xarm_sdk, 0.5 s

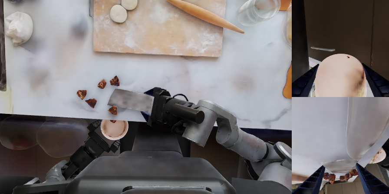R 152 25 17, 5 53 -84, -98 18 5, 72. L 35 161 -88, 68 -67 -31, 70 71 0, 98. Camera 294 -8 849, -14 3 -99, -1 -100 -3
right.set_servo_cartesian([152.3, 24.5, 17.5, 176.4, 32.3, -102.2])
right.set_gripper_position(591)
left.set_servo_cartesian([34.9, 160.9, -87.9, -179.3, 71.8, 136.2])
left.set_gripper_position(804)

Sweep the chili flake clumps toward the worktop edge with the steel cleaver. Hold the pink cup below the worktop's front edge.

right.set_servo_cartesian([128.8, 34.3, 19.7, 178.4, 32.7, -87.7])
right.set_gripper_position(258)
left.set_servo_cartesian([34.4, 162.4, -87.8, -179.8, 71.6, 135.3])
left.set_gripper_position(463)
